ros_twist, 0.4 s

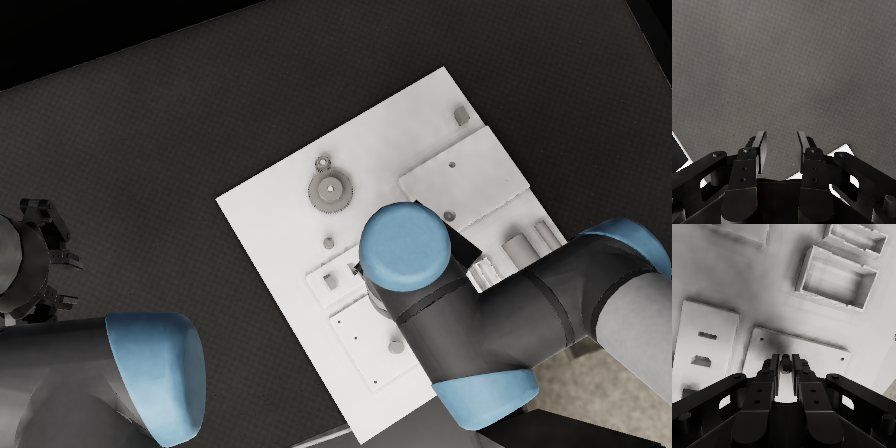R 345 -52 47, -13 -5 -99, -86 -49 14, 11. L 469 280 224, 0 0 -100, 93 -37 0, 28. Camera 317 44 833, 19 -7 -98, -32 -95 0

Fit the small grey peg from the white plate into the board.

right_twist: {linear: {x: -0.006, y: -0.003, z: -0.003}, angular: {x: 0.09, y: -0.16, z: 0.00}}
right_gripper: {position: 0.000}
left_twist: {linear: {x: 0.000, y: 0.000, z: 0.000}, angular: {x: 0.00, y: 0.00, z: 0.00}}
left_gripper: {position: 0.028}
